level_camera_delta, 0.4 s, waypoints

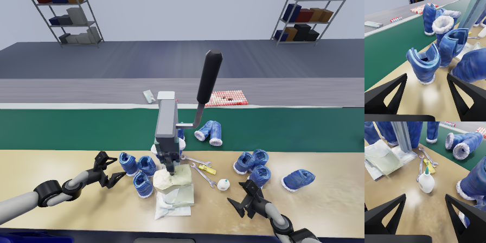R 222 667 168, -56 58 59, 72 0 69, 88. L -304 631 270, 61 55 57, 69 -1 -73, 89. Camera 739, -1 76 65, 100 2 0

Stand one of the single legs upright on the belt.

R500500500500500500502 L514518514500501502500
